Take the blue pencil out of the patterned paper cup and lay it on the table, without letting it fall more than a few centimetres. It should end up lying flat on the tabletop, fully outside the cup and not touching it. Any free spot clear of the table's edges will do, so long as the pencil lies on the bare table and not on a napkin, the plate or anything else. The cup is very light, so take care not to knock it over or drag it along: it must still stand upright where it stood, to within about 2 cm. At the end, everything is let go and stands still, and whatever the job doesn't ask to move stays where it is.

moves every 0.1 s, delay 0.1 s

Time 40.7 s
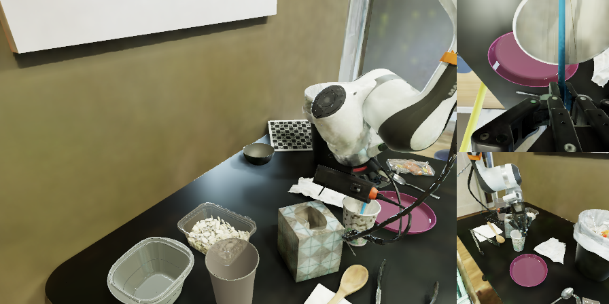C527 R590612415550581531438508578007e624466359

R529442507496509514493
R535447503496511517493
R536454500497512518493
R529468496499510514493
R521480494499507511493
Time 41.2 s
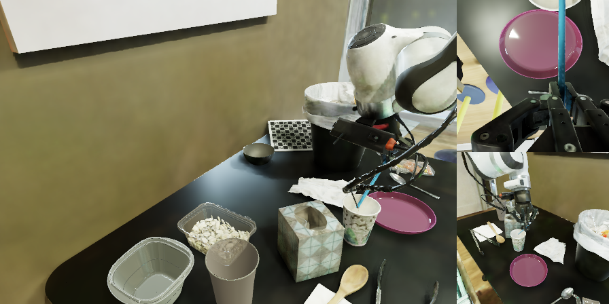C527 R600596418535592519450501587007e628457336

R513490492498504508493
R508495492497504508493
R504498494497503506493
R500499495497501504493
R497500495498499502493
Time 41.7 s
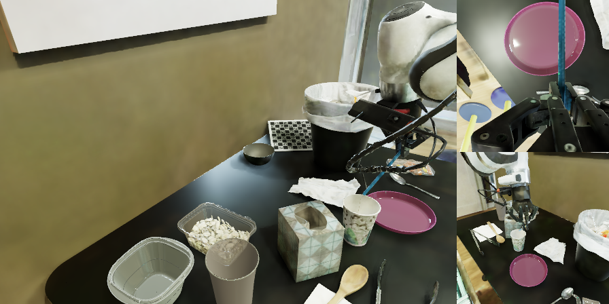C527 R605592418529594517456497590007e629456325

R495501494
R494501494
R494501495
R495501496
R498500498
